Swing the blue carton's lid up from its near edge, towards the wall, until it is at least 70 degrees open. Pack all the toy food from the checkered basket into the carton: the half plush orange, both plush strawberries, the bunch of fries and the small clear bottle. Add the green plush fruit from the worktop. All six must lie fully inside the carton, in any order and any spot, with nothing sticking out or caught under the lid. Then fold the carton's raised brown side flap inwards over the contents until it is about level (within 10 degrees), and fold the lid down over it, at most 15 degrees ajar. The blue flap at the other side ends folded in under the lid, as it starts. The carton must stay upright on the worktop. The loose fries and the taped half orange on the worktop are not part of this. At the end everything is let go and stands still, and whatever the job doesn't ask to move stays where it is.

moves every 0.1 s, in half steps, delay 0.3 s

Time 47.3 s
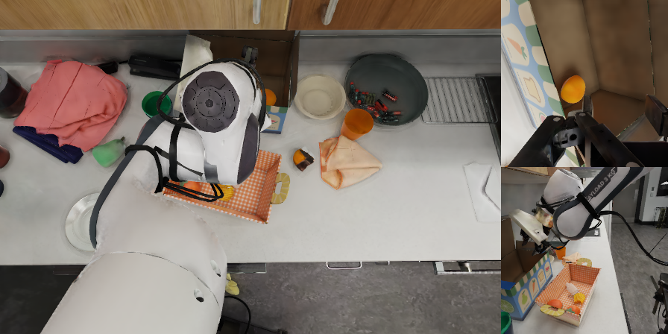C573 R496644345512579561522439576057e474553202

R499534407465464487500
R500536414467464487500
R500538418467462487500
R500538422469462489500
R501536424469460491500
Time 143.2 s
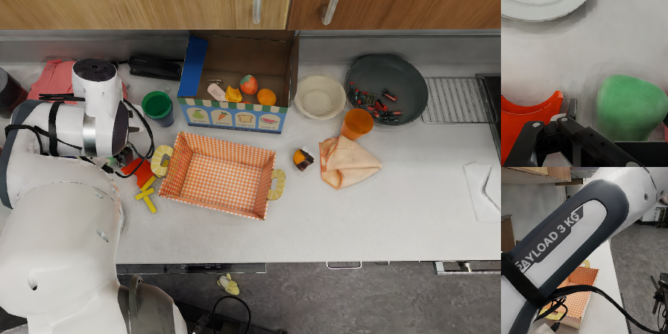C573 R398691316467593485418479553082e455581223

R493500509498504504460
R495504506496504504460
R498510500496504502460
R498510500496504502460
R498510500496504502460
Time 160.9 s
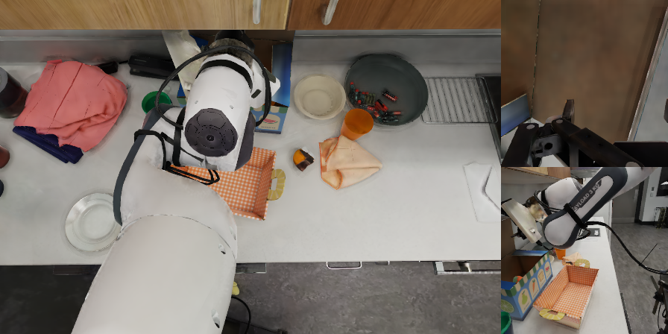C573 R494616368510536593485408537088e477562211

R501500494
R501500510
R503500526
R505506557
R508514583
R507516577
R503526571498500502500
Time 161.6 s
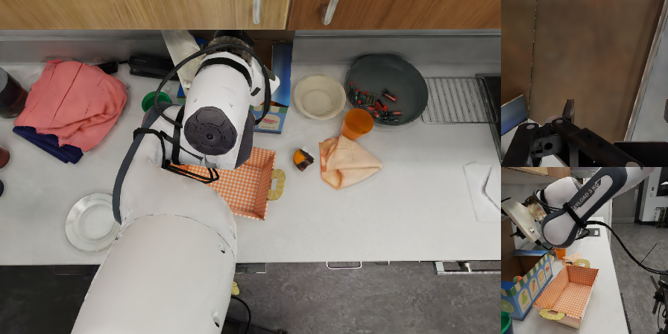C573 R494615369510535593485408537088e477563212

R500536562496500502500
R496542524492500501500
R491542487492500501500
R487542450488500501500
R483550422480500502500
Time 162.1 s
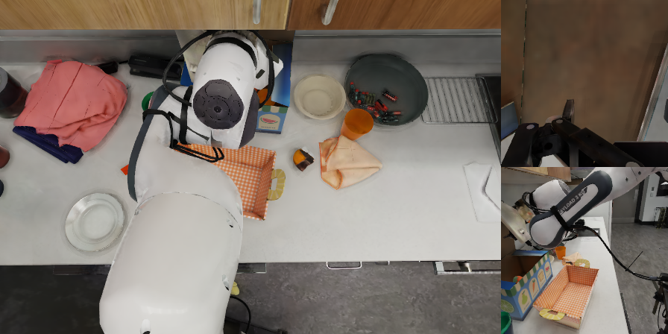C573 R496618379510537592486409538088e478571217

R482554412478500502500
R482566396470500503500
R481576386465500505500
R485578388465500505500
R489574388463500505500
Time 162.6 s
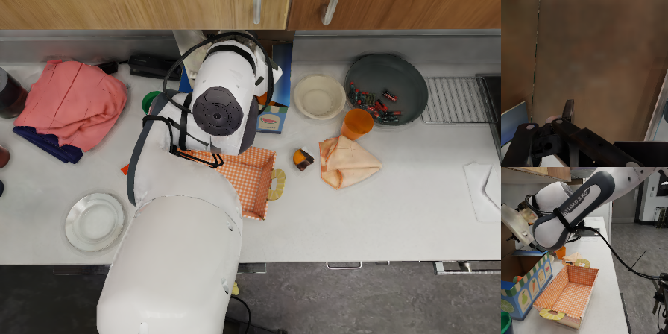C573 R495621374510539591486410540088e478568215

R493568389461502504500
R494558397461502504500
R494558397459502506500
R496562397455502506500
R499556409461504504500
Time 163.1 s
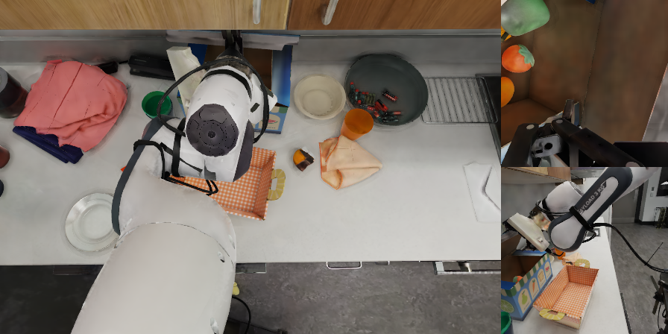C573 R492633360508555583487418556088e477560209

R500562414459504506500
R500570416455504506500
R501556430463504505500
R502554440465504505500
R501556446463504505500
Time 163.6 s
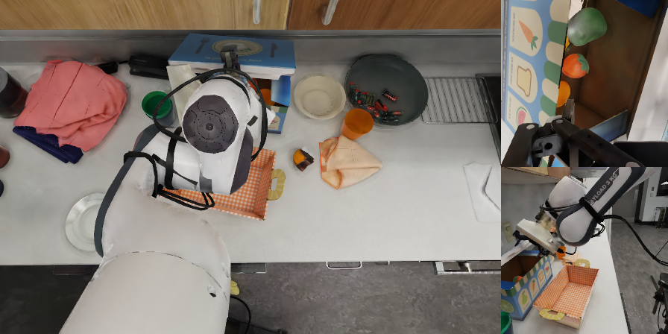C573 R491645348506574567488433574088e476554203

R503558450463504505500
R504552462468506503500
R506536476476506502500
R505526488484506500500
R505516494490506501500
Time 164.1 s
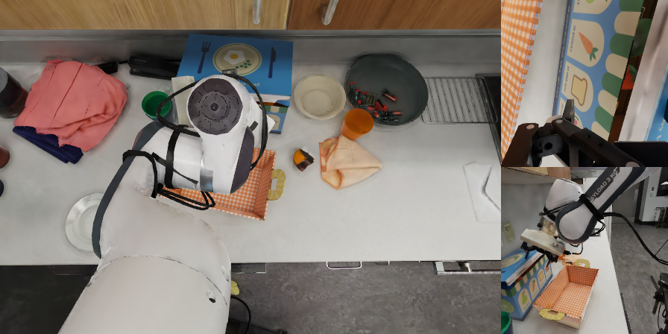C573 R490656338504587550489451586088e476554203

R507510495494506499500
R504488478500506500500
R503468464504506498500
R494442433504506498500
R486422398504506498500
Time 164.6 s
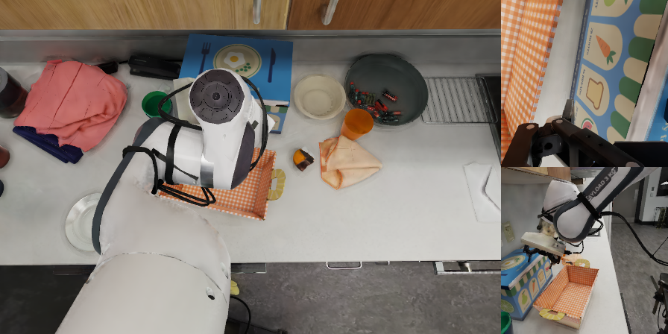C573 R490659336503590544489457589088e475553202

R477408367502506500500
R469400346500506500500
R476428371498508502500
R479446385496508502500
R484464400496510504500
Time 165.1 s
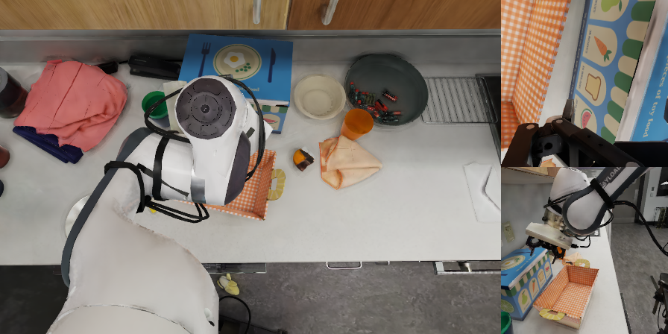C573 R487647327504588548487453587088e473546192

R491482427496510504500
R495492447496510504500
R500500462496508504500
R501502470496508504500
R501504474496508504500
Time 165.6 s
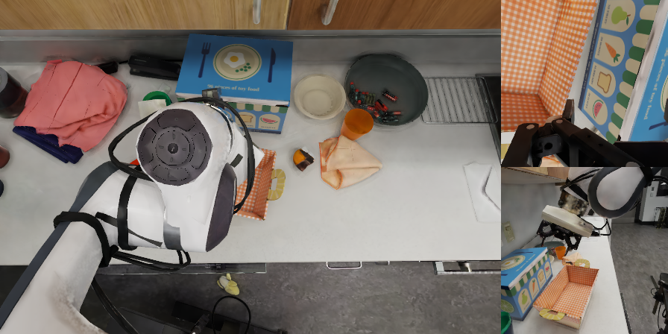C573 R484638314505587548487452587088e470538178

R502502474496508504500
R502500476496508504500
R502496482498506502500
R499494488
R499496494
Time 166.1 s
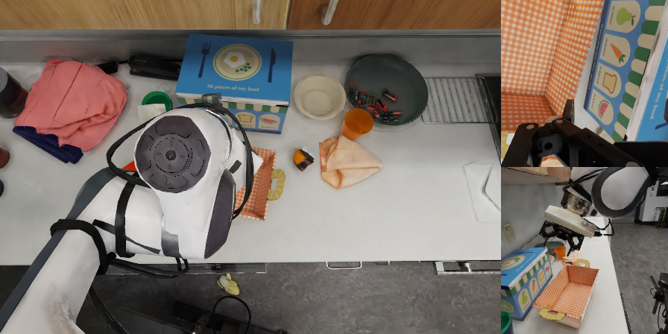C573 R484639312505588547489453588088e470538176

hold
R502502502
R504504504
R503504506
R501504506
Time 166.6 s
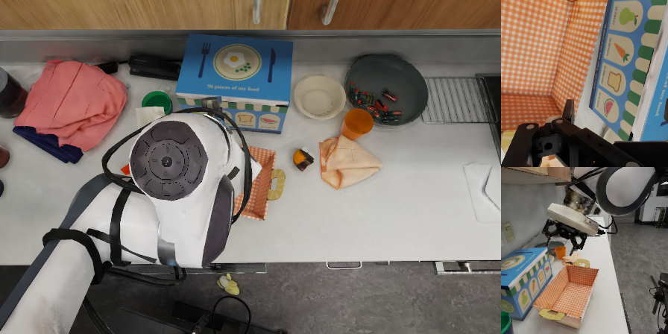C573 R483638310505588546492454588088e470537174

R501504506
R501502506
R501502506
R501502506
R501502506
R501502506
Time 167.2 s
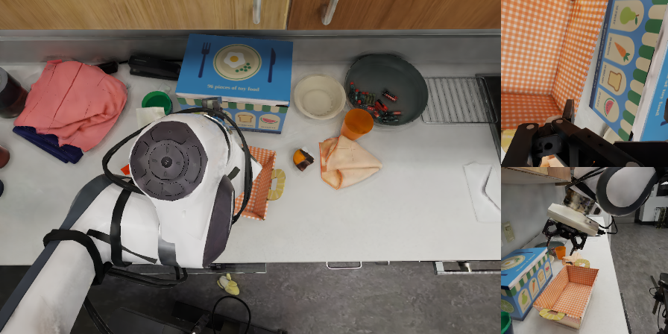C573 R484638310505588546492454588088e470537174

R501502506
R501502506
R501502506
R501500506
R501498506
R502498504
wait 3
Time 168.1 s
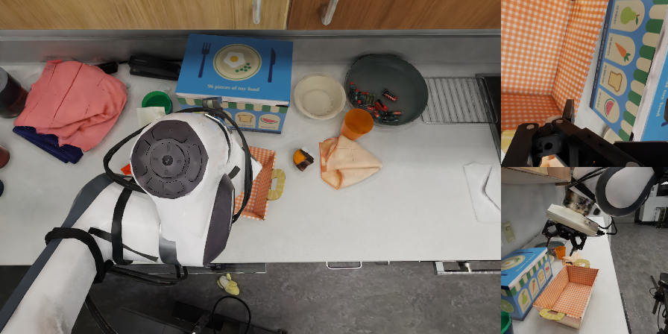C573 R484638310505589546492454589088e470537174

hold
hold
hold
hold
hold
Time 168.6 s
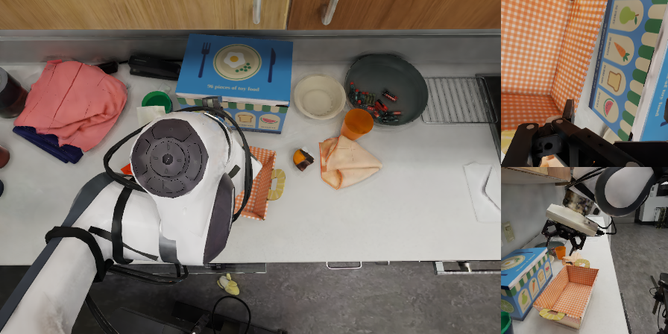C573 R484638310505588546492454588088e470537174

hold
hold
hold
hold
hold
